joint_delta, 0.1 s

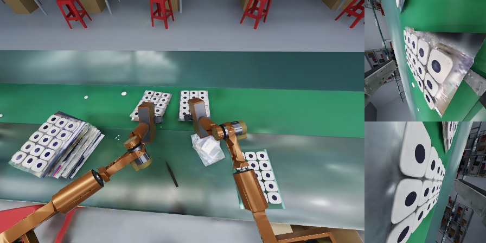R joints 165 -81 -96 -51 22 50 -96, 952 -174 47, 72 28 -64, 60 23 77, 84. L joints 2 114 -69 -21 31 52 25, 931 11 48, 77 0 -63, -63 1 -77, 83. Base. Camera 560 -167 626, 50 5 -86, 4 -100 -4

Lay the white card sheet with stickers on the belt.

R458497518415481545514493 L552503501391506563527495 B500500501
